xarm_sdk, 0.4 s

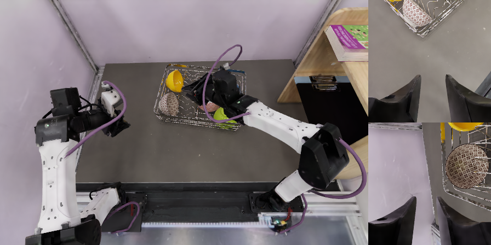R 378 32 242, 71 60 -38, -13 -42 -90, 30. L 234 246 272, 56 -61 -56, -77 -63 -9, 35. Camera -110 20 854, 49 3 -87, 0 -100 -4
right.set_servo_cartesian([378.4, 32.1, 242.1, -112.7, -12.7, -44.8])
right.set_gripper_position(293)
left.set_servo_cartesian([234.4, 246.3, 272.3, -171.4, -55.3, -57.6])
left.set_gripper_position(333)

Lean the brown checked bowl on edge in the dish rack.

right.set_servo_cartesian([377.5, 26.8, 231.3, -114.6, -13.3, -44.2])
right.set_gripper_position(284)
left.set_servo_cartesian([234.4, 246.3, 272.3, -171.5, -55.4, -57.7])
left.set_gripper_position(332)
